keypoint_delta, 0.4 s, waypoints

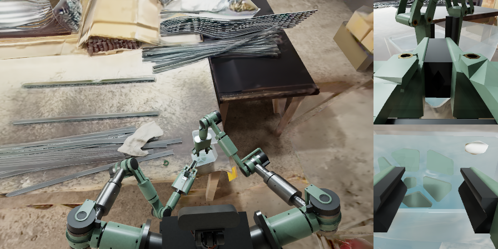R 66 1272 615, 1 100 -1, 95 0 30, 45. L 17 1241 533, 46 12 88, 89 -1 -46, 0. Camera 1321, -2 84 55, 100 2 0

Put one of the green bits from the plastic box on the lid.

R502504501495501497504501500 L501500499498504499498504499
